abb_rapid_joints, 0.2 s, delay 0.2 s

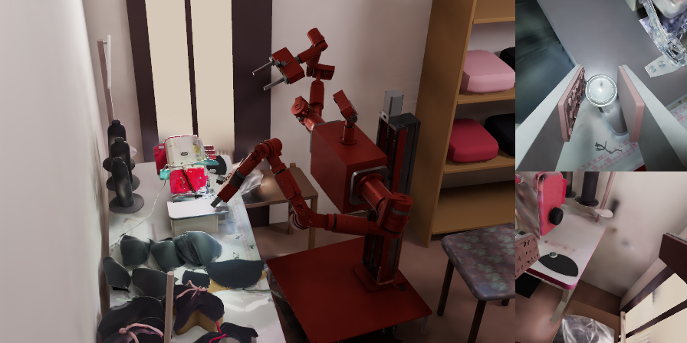R joints 139 33 -46 -105 126 98 18, 233 -477 329, 94 2 -35, 13 -95 30, 94. L joints -12 106 -49 -55 -53 102 -22, 605 62 149, 46 -35 -82, -61 -80 0, 25. Torso joints 390. Base. Head -11 31. Camera 1096 1868 1521, -28 -78 -55, -94 34 0
T_ROB_R: MoveAbsJ [138.6,33.0,-45.6,-105.4,126.1,97.9,17.9], vmax, fine, tool0;
T_ROB_R: g_MoveTo 94.0;
T_ROB_L: MoveAbsJ [-12.2,105.9,-49.1,-54.5,-53.3,101.9,-22.3], vmax, fine, tool0;
T_ROB_L: g_MoveTo 25.0;
Set_torso [389.9];
Set_base [0.0,0.0,0.0];
Set_head [-11.4,31.4];

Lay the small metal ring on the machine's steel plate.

T_ROB_L: MoveAbsJ [-13.1,108.6,-45.1,-44.7,-55.1,94.0,-17.8], vmax, fine, tool0;
T_ROB_L: g_MoveTo 13.5;
Set_base [-0.1,0.0,0.0];
Set_head [-11.3,31.3];
